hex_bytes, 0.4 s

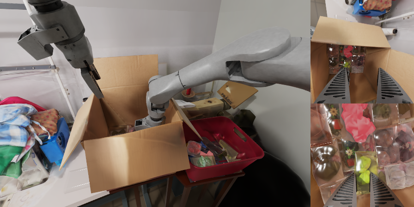R -1 576 471, -3 98 17, -5 -17 98, 37. L -205 189 417, 5 91 40, -35 -36 86, 86. Base. Camera 662, 0 53 84, 100 -1 0

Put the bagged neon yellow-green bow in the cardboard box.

80B7FB8097F88027FC865800800800800800800462800800800
